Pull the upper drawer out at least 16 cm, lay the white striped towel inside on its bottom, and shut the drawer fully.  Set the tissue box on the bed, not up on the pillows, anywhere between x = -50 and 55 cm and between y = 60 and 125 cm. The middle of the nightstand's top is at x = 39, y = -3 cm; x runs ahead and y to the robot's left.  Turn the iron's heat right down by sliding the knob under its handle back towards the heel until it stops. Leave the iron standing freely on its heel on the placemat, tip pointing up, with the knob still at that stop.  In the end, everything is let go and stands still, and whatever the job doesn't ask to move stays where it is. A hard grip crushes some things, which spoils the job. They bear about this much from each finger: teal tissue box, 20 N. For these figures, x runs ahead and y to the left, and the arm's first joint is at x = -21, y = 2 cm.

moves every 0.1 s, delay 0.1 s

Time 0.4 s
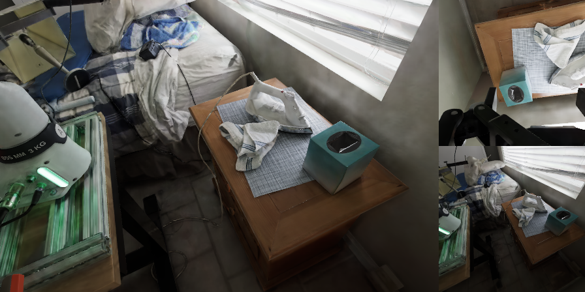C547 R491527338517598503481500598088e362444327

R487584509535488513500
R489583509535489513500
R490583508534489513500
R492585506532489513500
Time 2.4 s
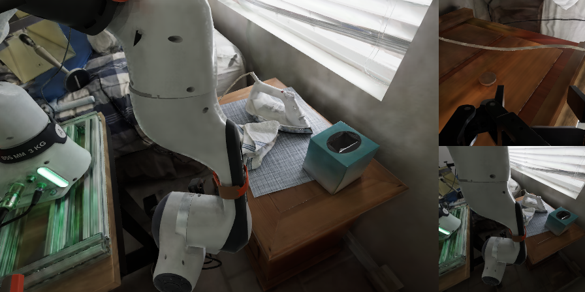C547 R469662346508549587484415550072e463514324

R536564525514517496500
R534555525512516496500
R530548525511514496500
R524536524508512497500
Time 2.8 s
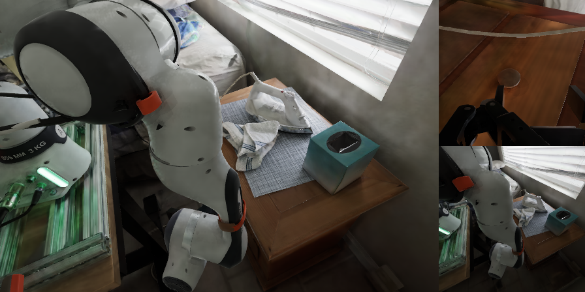C547 R476679355522539589489410542072e462533319

R519527523506509497500
R516520523504508497500
R514517522503507497500
R513517522502506497500
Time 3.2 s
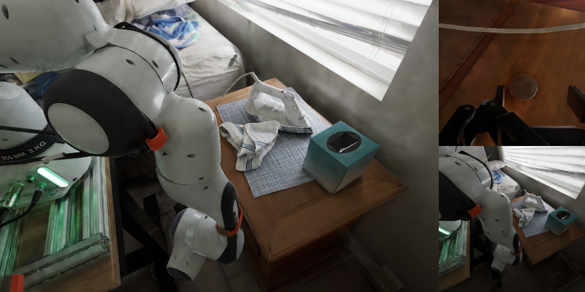C547 R479685362529535589490408539072e460542318

R511518521501506496500
R508516514500505497500e494516495
R506512507499504497500
R506509500499503498500
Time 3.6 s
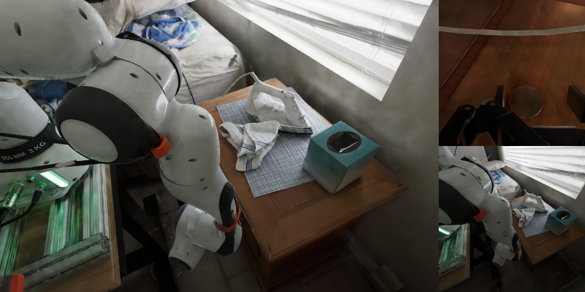C547 R480688369532532589490407537072e459547319

R507506495498503498500
R507505495498502498500
R506505496498502498500
R505504498
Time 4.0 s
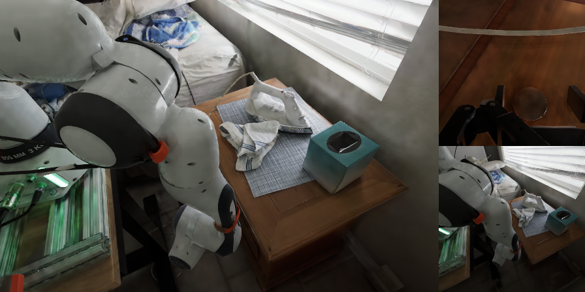C547 R482689368534533588490408538072e459548318

R502503499
R500502500
hold
hold
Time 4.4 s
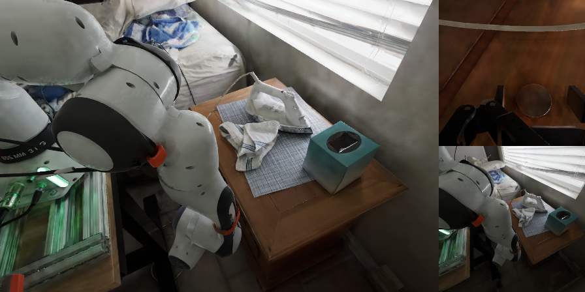C547 R482690368535533588489408538072e458548317

hold
R501500500500500500460
R500500500500500500460
R500500500500500500460
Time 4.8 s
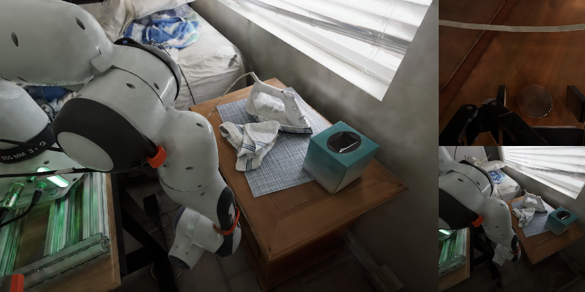C547 R482690368535533588489408539060e458548317

R500500500500500500460
R500500500500500500460
R499499501501500500460
R499498502501500500463
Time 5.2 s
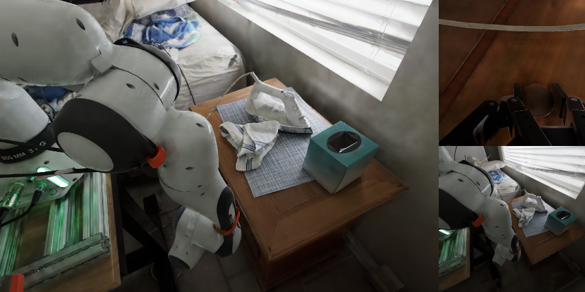C547 R482690368536533587490409539038e458548317

R499498502501500500463
R499498502501500500463
R499498502
R499498501
R499498502
R499498502
R487498497500495502490
R474498492499491504490
R462498487499486506490
R450498482498482508490
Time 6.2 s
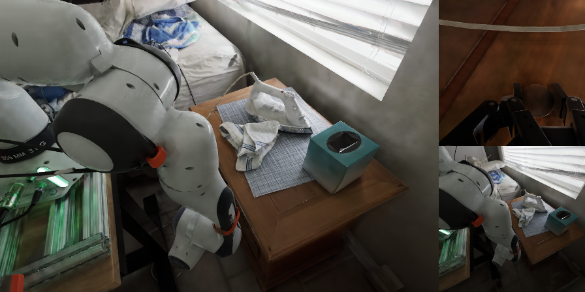C547 R481690367534533588489409539038e458548317

R443498479497480510490
R440498478496480511490
R440498478495480511490e505488505
R440498478495481511490e504489504
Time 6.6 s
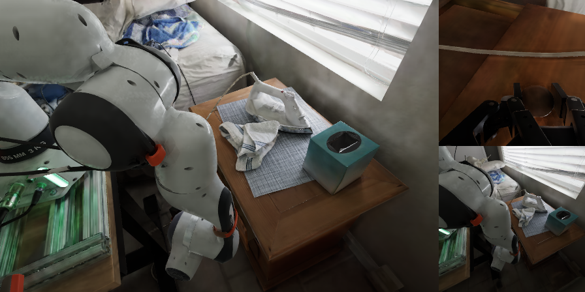C547 R470690363521535591488408538038e459547317

R440498477495482511490
R440498477495484510490
R440498477496487509490
R440498477496490507490
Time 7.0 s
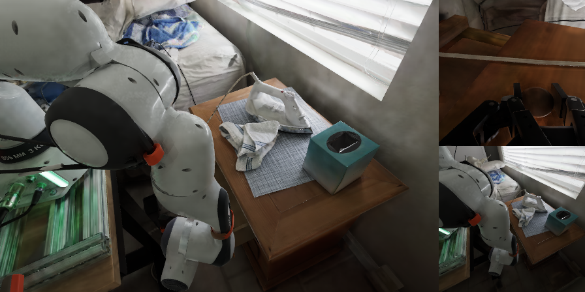C547 R456691357507538592488409539038e459547316

R440498477497493505490e497495486
R440498477498495504490e495497480
R452497482498496503490
R465497487498496503490
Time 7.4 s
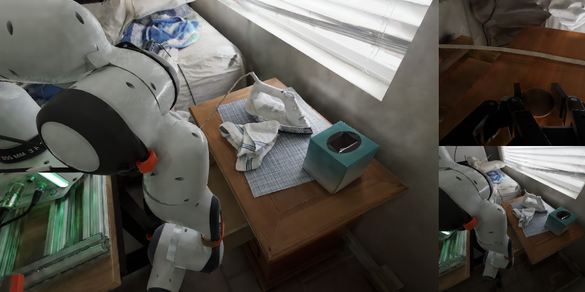C547 R444691352504540592489409540038e458547313

R476497492499496503490
R483497494499496503490
R485497495499496503490
R485497495499496503490
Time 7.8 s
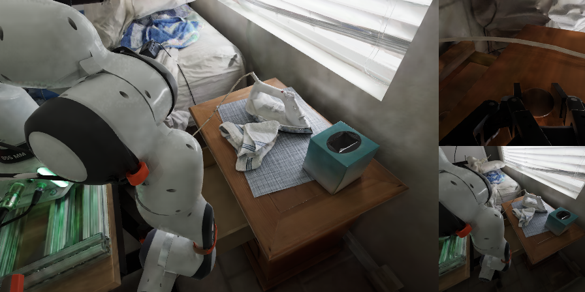C547 R442691351504540592489409540038e457547311

R486497496499496503490
R488497497499496502490
R493497498499498502490
R497497500
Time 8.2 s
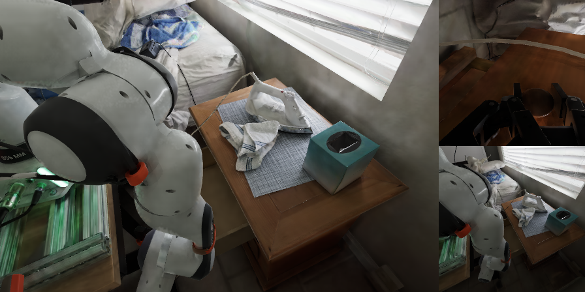C547 R438691350500541591489409540038e457547311

R500497502
R502497502
R502497502
R503497503
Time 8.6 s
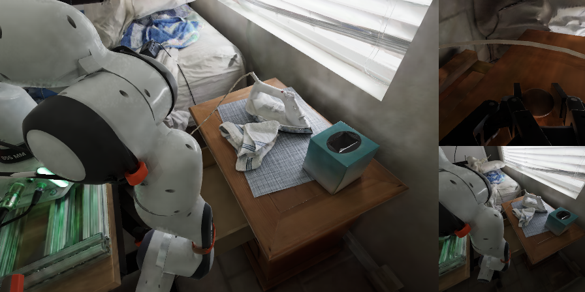C547 R437691350499542591490410541038e457546311

R503497503
R503497503
R503497503
R503497503
R503497503
R503497503
R503497503501501500524
R503497503501501500524
R503497503501501500524
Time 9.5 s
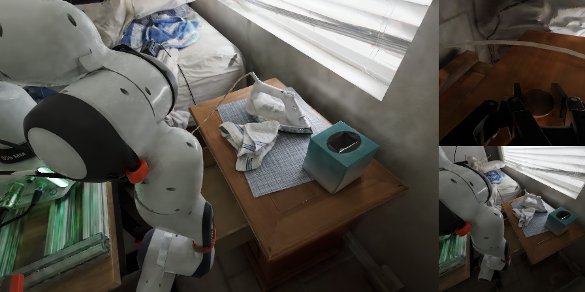C547 R437690350499541591491409541045e457546311

R503500500500500499517
R504503497500500498508
R504507493
R504507493
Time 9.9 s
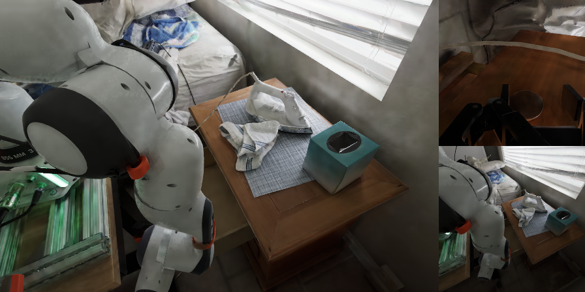C547 R437688352499540592491409540062e458545312

R504507493
R503506494
R501506495
R499505497
R498505499
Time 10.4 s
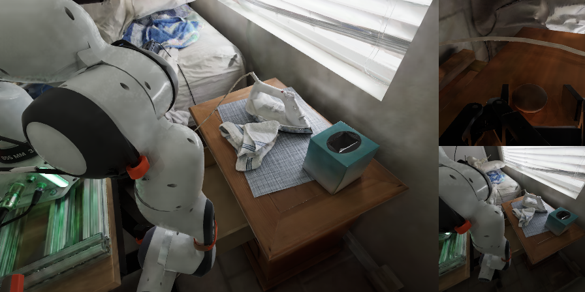C547 R438689350499541591490409541062e458545311

R498503485502500503500
R499501469503499507500
R500495457503497510500
R501489453503496512500e492499477
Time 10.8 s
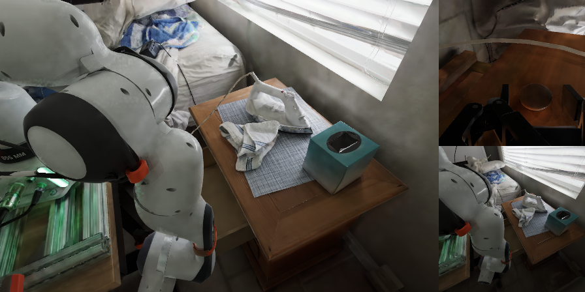C547 R438689346498540592492408539062e457546310

R501474461499491513500e502477487
R502460471496488513500
R506442483491485512500
R509427493487482511500
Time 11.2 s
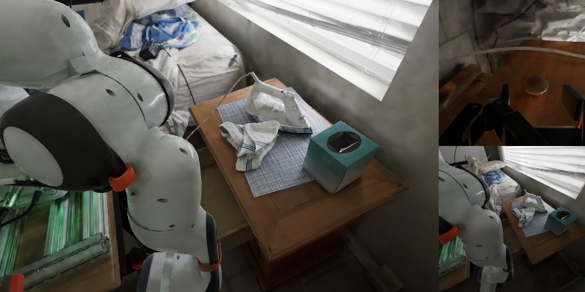C547 R437683332485540591498408540062e458540310

R512415505481482511500
R513410513477483510500e516379571
R515407521473486508500e501369575
R516405524472490505500
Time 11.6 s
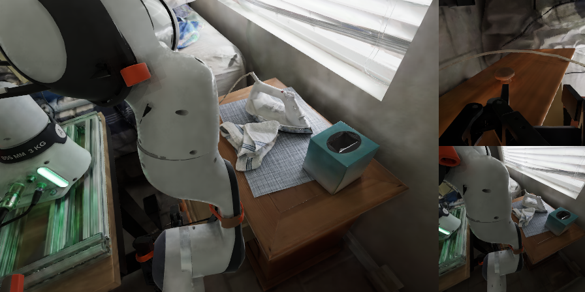C547 R443666332469550581498415552062e462520321

R520405528471497499508
R523406530470503493508
R527408533470509487515
R531409537470513482508
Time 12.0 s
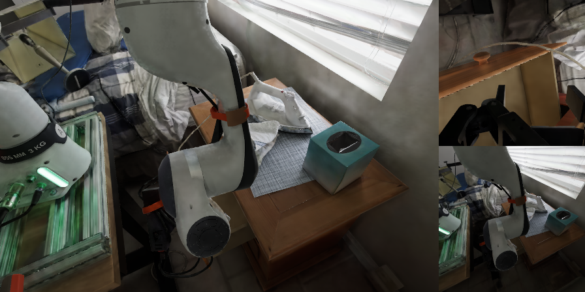C547 R454644338466570562493432573071e456488341

R531413540471517481515
R530416543473519481508
R527430548475524487508
R525443551477530492500
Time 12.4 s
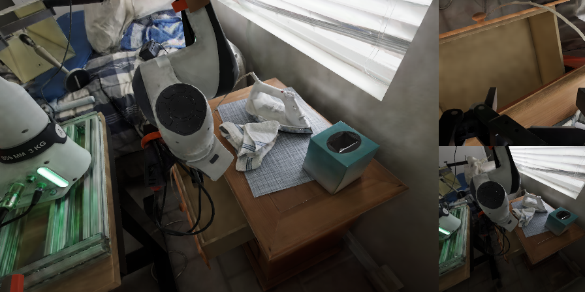C547 R468623349488590541495458591087e434461352

R525461555479536498500
R525475556479540502500
R523485549481538504500
R522490540484533503500
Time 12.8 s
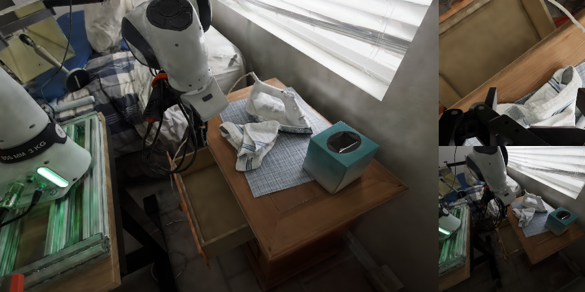C547 R477611367500597523527478594087e418452358

R526491539484533503500
R524493532486528502500
R527499534486530502500
R529505539486533503500e499521545
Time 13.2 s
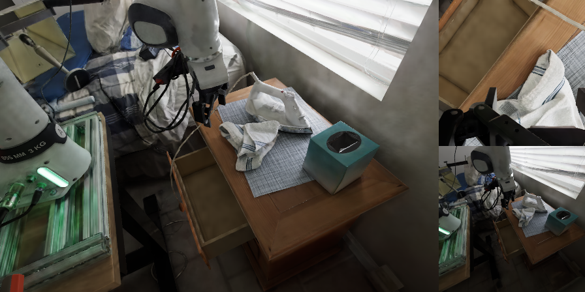C547 R484608378501599510554491584087e415454366

R528517538489532503500e507529548
R528528534491530502500
R519526520494520501500
R511520511496512501500
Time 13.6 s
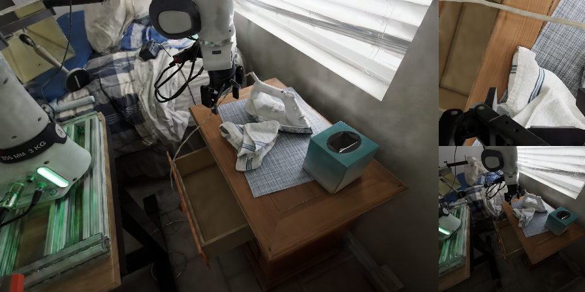C547 R490611387500600503574498567087e416459375

R504511507498506500500
R500503508500504500500
R498499509502503500500
R497498509502503500500
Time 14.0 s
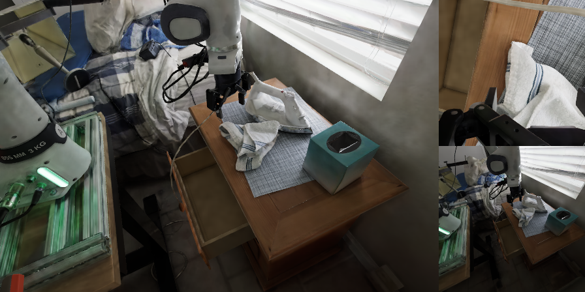C547 R493615387500600499578501563087e418464381

R496498508
R496498506
R497498504
R498498502
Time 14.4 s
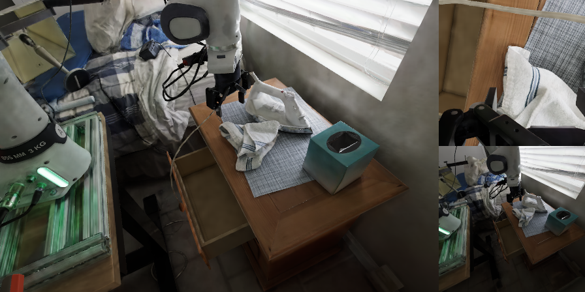C547 R493616389500600499579500561087e418464381

R498498501
R499498500
R499498500
R499498500
R498499499
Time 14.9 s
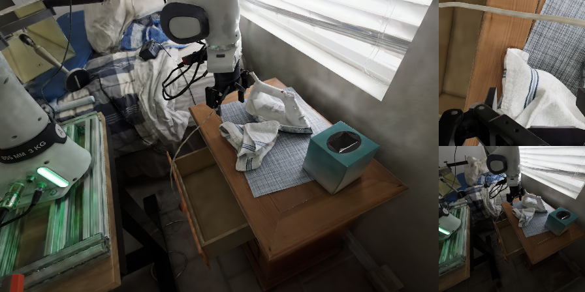C547 R493615390500600500579500561087e418464381

R498500498
R498500498
R499500498
hold
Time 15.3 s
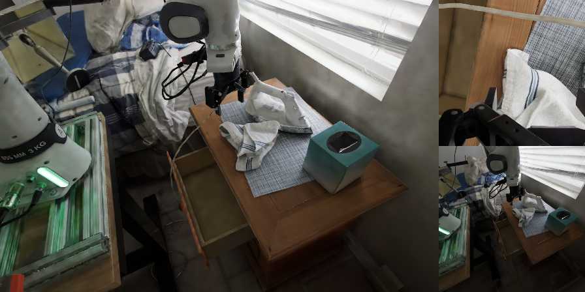C547 R492615390500600500579500561087e418463381

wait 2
R500514500
R499527500500501500500
R499537500
R504543497498500499500
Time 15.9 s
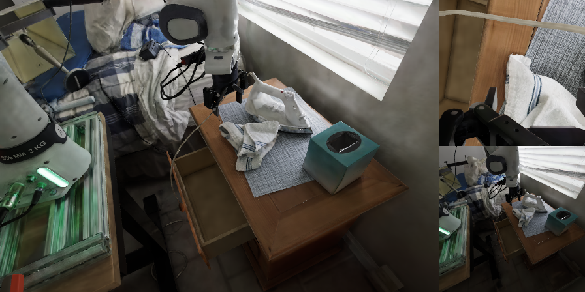C547 R490618391498600502581500559087e419465382

R508544495498499498500
R512543496498499498500
R513542497498498497500
R514541498498498497500
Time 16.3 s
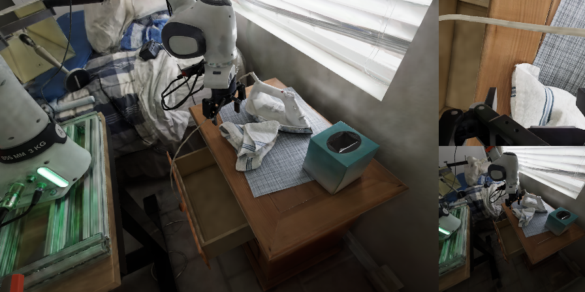C547 R488626390497600501582501558087e423470384

R513541498499497497500
R512541498499497498500
R512533497499497498500
R512524497499498498500
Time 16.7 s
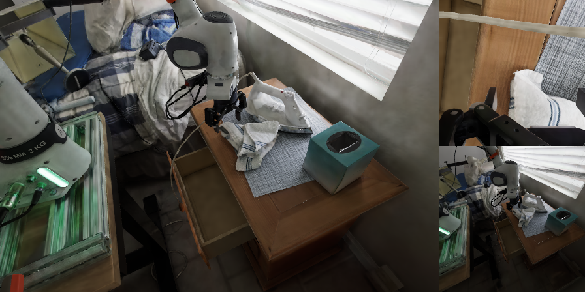C547 R489636390497600501582502558087e428476386

R511516498499498497500
R510512499499498497500
R509510499499497497500
R509510498499497497500
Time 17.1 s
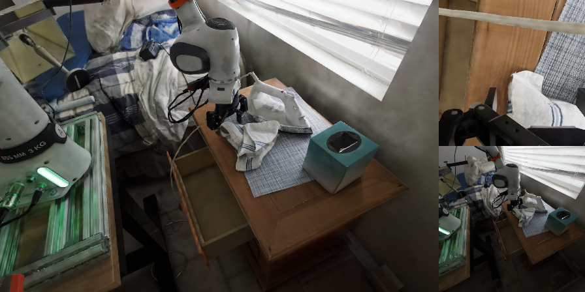C547 R490637390498600501582501558087e430478387

R507510497499498498500
R505508497
R503505498
R502502500
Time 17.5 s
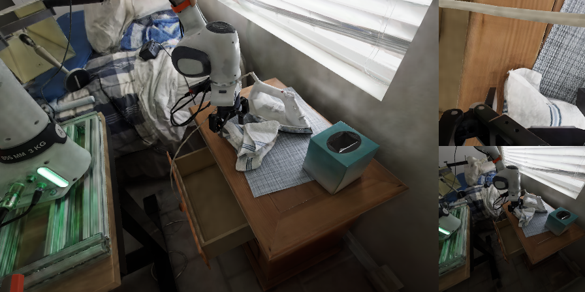C547 R491640389500600500581500559087e431480388

hold
R500498501
R499497501
R499498500
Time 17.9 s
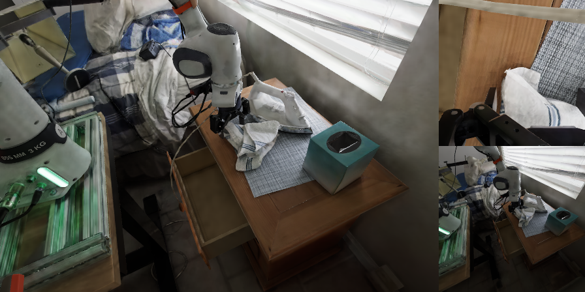C547 R492641390500600500580500559087e431481388

R498498500
R498498500
R498498500
R498498500
R498498500
R498498500500500500460
R498498500500500500460
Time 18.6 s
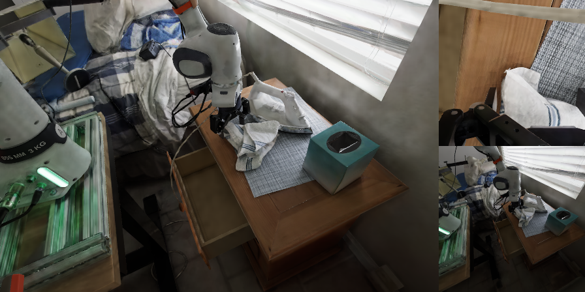C547 R492641390500600500580500559085e431481388

R498498500500500500460
R499498500500500500460
R499498499500500500460
R497500498500500501460
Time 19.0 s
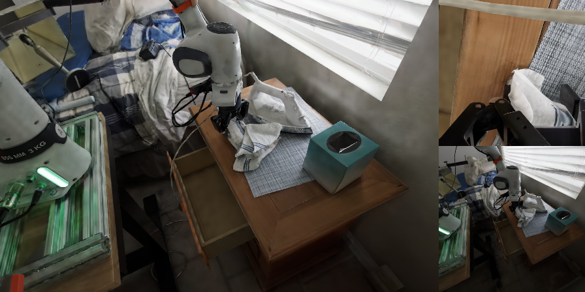C547 R492640390501600500580499559058e431481388

R497502498500500501460
R499501499500500501460
hold
hold
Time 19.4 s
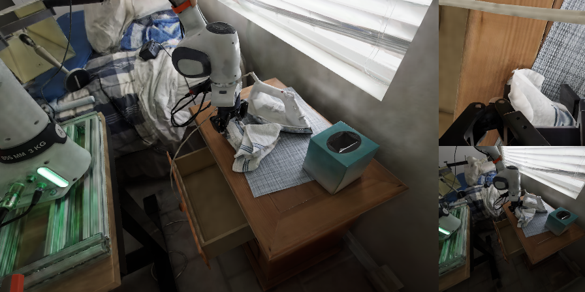C547 R492640389500600500581500559058e431480388

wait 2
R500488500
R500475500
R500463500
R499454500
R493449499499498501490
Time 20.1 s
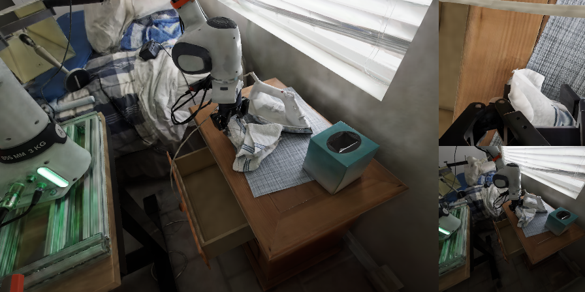C547 R493635389500600501580499560055e429477387

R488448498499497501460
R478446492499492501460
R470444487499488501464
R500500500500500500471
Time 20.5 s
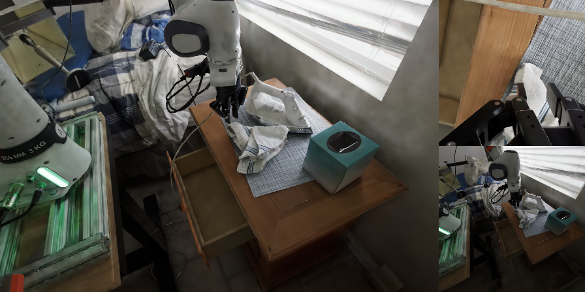C547 R492622388501600500576499565025e422468383

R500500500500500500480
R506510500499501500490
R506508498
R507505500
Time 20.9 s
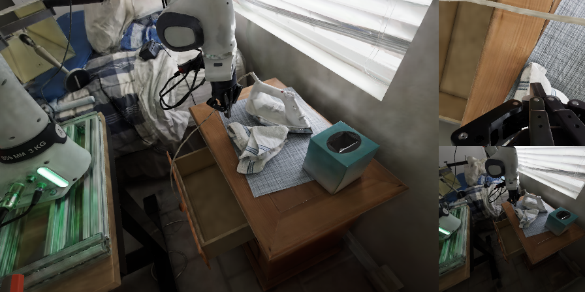C547 R490619387500600501575499566000e420464380

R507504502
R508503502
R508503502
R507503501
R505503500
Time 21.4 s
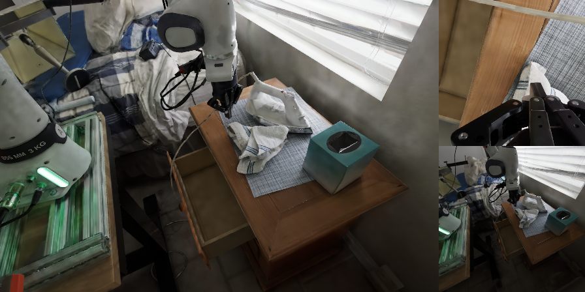C547 R491619388501600501575499566000e420465381

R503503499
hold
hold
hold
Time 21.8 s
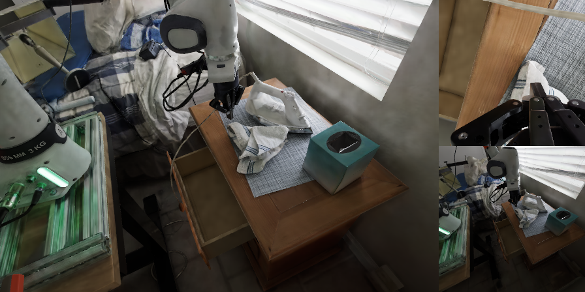C547 R492620387501600500575499567000e421466382

R499498500
R499498500
R504499499500497500522
R508500497500495500522
R512502495499492500540
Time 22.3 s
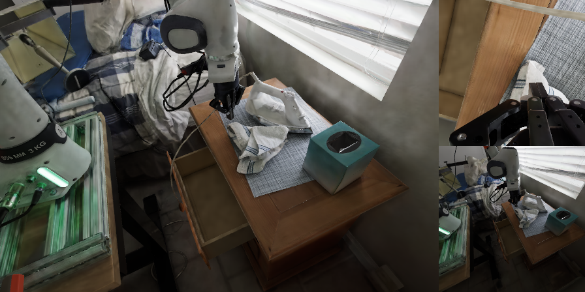C547 R492620387501600500574499567012e421466382

R514504494499490500531
R514506494499489501540
R514507495499489501535
R513507496499489502540
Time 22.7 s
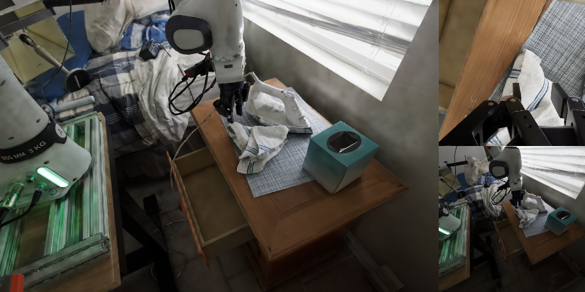C547 R497621385502600500568499574048e423467381

R512507497499490502539
R508506499499492502530
R504505500499494502521
R500504501500496502512
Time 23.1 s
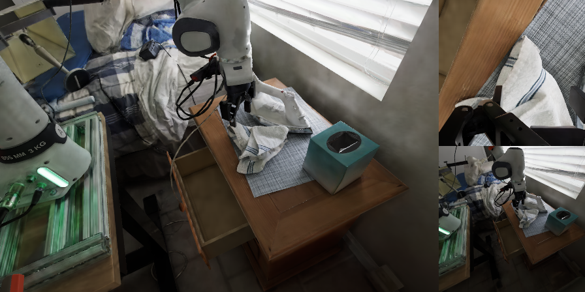C547 R500622384503600499563499578080e426469381

R498503502500497502500
R498502502500497502500
R498502502500498502500
R498502501
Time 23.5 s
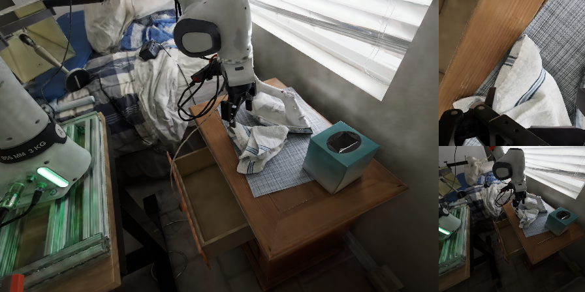C547 R501622384502600499561500579088e426470382

hold
hold
hold
hold
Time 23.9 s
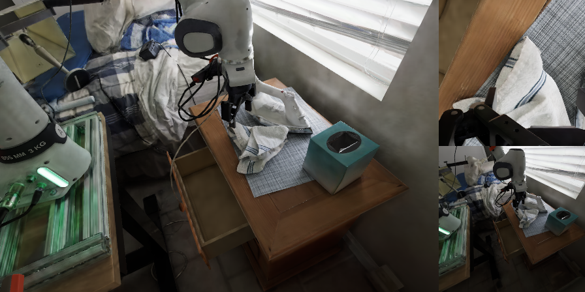C547 R500623384501600499560500580088e427470381

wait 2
R496503501
R493507501501499501500
R490511501
R489514499
R493517498
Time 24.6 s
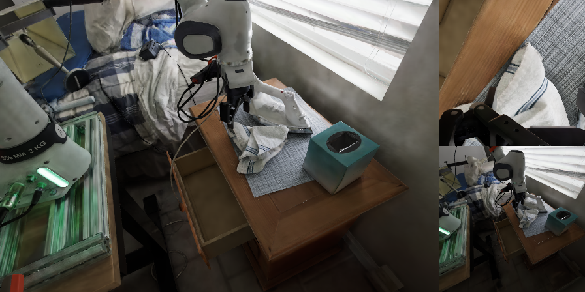C547 R498625385499600499559501581088e428471381

R496520498
R500522498
R503524499
R505525499
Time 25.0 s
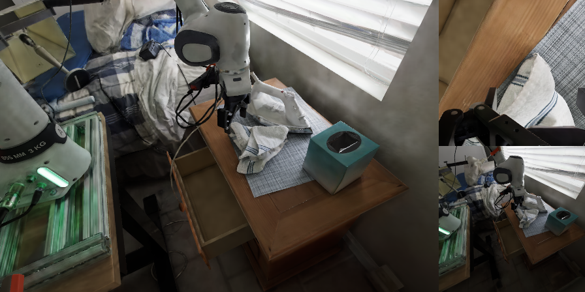C547 R495631385497600499559502581088e430474382

R506526500
R506526499500501497500
R506526499500501497500
R507518499500501497500
